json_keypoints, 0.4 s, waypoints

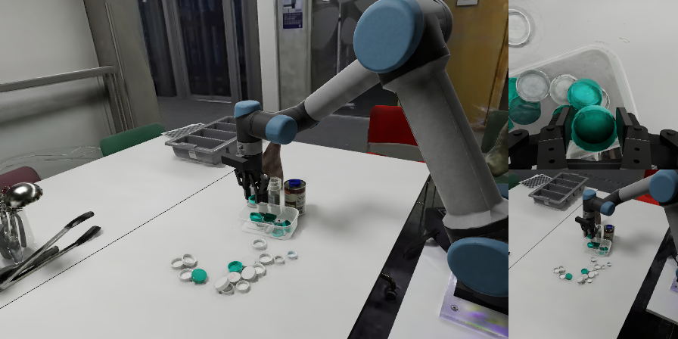R 649 23 107, 1 0 -100, 99 -12 1, 36. Camera 69 754 617, 56 -72 -41, -80 -59 -6
{"arm": {"points": [648.1, 23.1, 226.6, 621.7, 26.3, 106.2, 677.2, 19.5, 106.9]}}

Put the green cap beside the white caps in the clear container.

{"arm": {"points": [650.0, -0.6, 204.2, 639.8, 0.0, 84.2, 659.8, -0.1, 84.1]}}
